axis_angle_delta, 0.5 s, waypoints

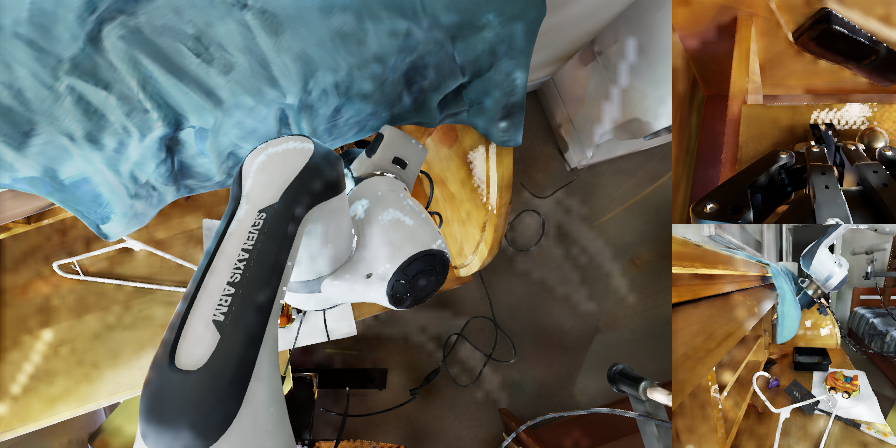R 744 -126 199, 64 21 -74, -31 95 1, 0. Camera 544 -123 773, 10 0 -99, 0 -100 0

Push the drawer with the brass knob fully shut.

position: 0.1 -0.1 -0.5; rotation: -0.75 0.25 -0.62 0.9
